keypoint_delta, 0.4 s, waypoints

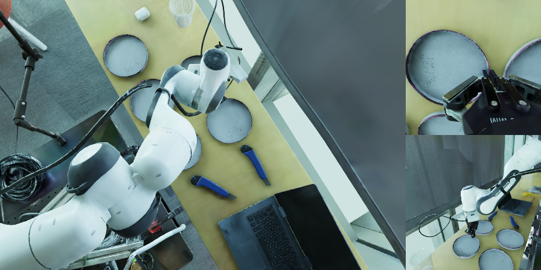R 35 1166 321, 0 100 0, 59 0 -80, 13. Camera 1185, 0 99 14, 100 0 0

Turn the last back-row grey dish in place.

R507471480495500512506500487
